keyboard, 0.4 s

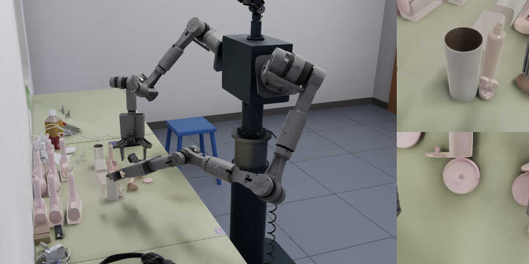R -267 771 1769, 0 100 -5, -100 0 3, 81. L -286 716 1531, -69 42 59, 66 0 76, 81. Base. Camera 846, 0 34 94, 100 0 0

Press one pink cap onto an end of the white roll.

R> f9 w3 i2 L> a2 f8 w3
